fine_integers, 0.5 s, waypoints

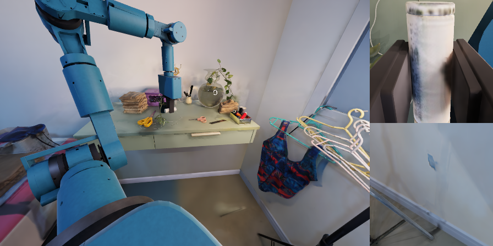R 382 -417 -341, 92 0 -39, 1 -100 3, 72. L 363 508 95, -2 -2 -100, -15 -99 2, 18. Base. Head 47 29. Camera 36 39 327, 59 65 -47, 75 -67 1
38224,-41700,-34107,26054,346,17222,7200,36278,50803,9478,31112,-2409,-230,1795,0,0,0,8235,4982

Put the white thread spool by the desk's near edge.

38220,-41705,-34108,26058,347,17217,7200,38381,49457,8685,31346,-483,-82,364,-6,4,-5,8214,4982
